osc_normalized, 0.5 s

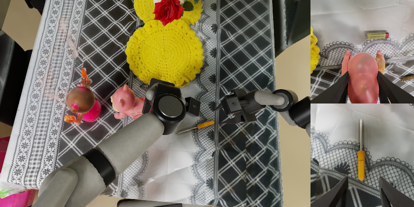R 509 -167 71, -12 63 -77, 98 18 -1, 42. L 544 43 121, 3 12 -99, -95 31 1, 37. Base. Camera 359 96 804, 28 -8 -96, -11 -99 5

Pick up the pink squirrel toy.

[0.000, 0.000, 0.000, 0.000, 0.000, 0.000, 0.08, -0.215, 0.102, -0.016, -0.017, 0.006, -0.547, 1.00, 0.000, 0.000, 0.000]
